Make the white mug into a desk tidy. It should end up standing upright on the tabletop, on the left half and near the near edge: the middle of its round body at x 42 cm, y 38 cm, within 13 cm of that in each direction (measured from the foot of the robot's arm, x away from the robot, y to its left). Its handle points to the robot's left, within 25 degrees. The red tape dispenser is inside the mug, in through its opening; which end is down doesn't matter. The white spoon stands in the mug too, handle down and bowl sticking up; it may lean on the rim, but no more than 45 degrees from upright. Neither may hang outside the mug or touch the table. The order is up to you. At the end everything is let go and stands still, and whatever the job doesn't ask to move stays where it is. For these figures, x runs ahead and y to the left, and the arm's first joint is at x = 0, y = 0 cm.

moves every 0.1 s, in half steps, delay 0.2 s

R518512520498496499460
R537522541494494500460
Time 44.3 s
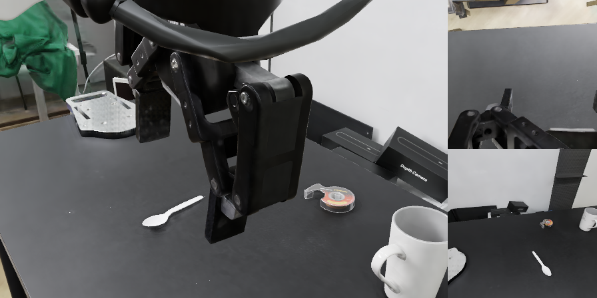C528 R491536313489598516449480584086e387439272

R554532562492490499460
R549528555494492500468
R556528558491494501477
R563528561491494501487
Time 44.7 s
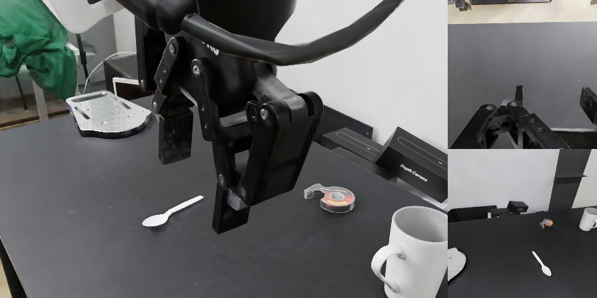C528 R495540320489599513444484581051e394436275

R570528571492494499500
R558522559494496500500
R560524560493496501500
R562524563493494501500
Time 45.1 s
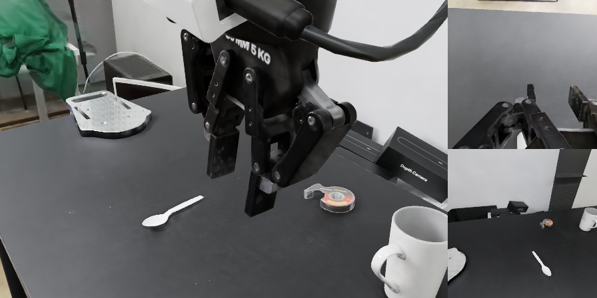C528 R502545328490599508440487579042e405433282

R569526572492494499500
R558522559494494500500
R561524562494494500500
R564526566494494500500
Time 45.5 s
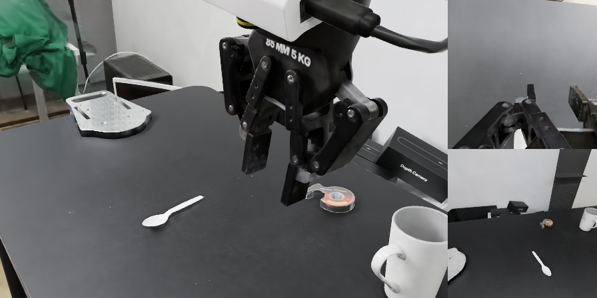C528 R509548335490599504437490577042e416432290

R571528573494494500500
R557522561494496500500
R560528564493494501500
R563530568494494500500
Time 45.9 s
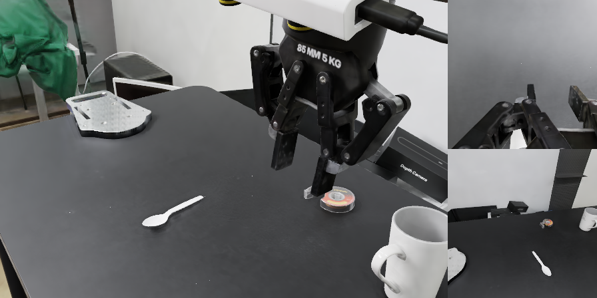C528 R516551343490599500434493575042e424433297

R570532575494492500500
R557526561494494500500
R559530561494494500500
R562532565493494501500
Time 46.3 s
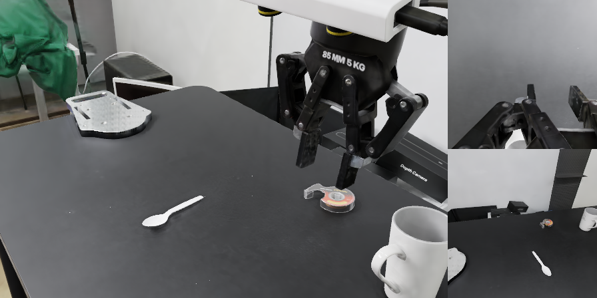C528 R523556351490599496431496572042e433435305

R568534572493492501500
R554526557493494501500
R553532559492494503500
R553534559491494505500
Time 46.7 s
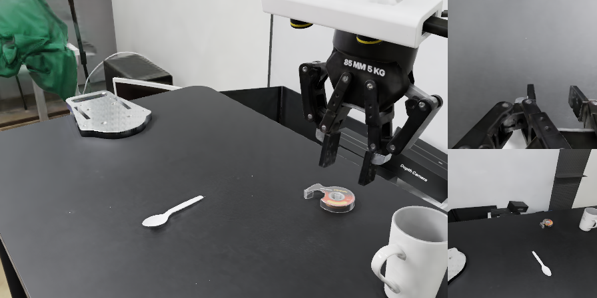C528 R531561360491599492427499569042e442440315

R559538566490492504500
R547530552492494503500
R549536553490492502500
R551542554490492502500
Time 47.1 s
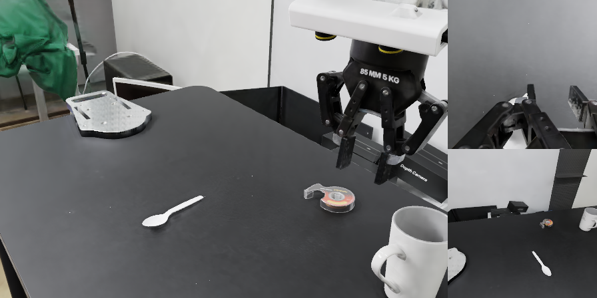C528 R537566367491599489425500566042e449446321

R558546559488490504500
R548536546490492502500
R551544545488490502500
R551548545488490504500
